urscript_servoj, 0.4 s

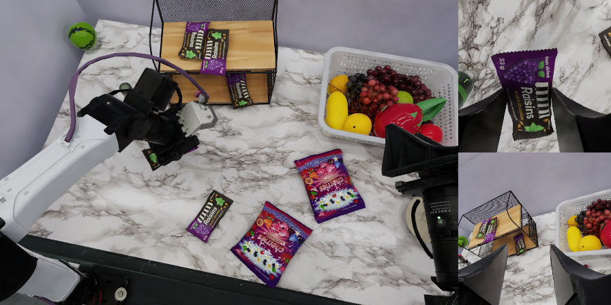R joints 8 54 62 -9 0 25, 340 -250 390, 99 11 -3, 9 -90 -43, 50. L joints -22 102 83 -49 12 32, 356 152 116, 25 -32 -91, -82 -58 -3, 53. Camera 134 -29 779, 32 7 -94, 18 -98 -1
servoj([0.1407, 0.9412, 1.0826, -0.1596, 0.0035, 0.4334]) # right
rq_move(106) # right
servoj([-0.3869, 1.7754, 1.4415, -0.8581, 0.2092, 0.5508]) # left
rq_move(98) # left

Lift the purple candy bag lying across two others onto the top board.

servoj([0.4010, 1.1675, 0.7826, 0.4465, 0.2354, 1.0294]) # right
servoj([-0.4172, 1.5102, 1.3019, -0.7584, 0.0357, 0.1454]) # left
rq_move(196) # left
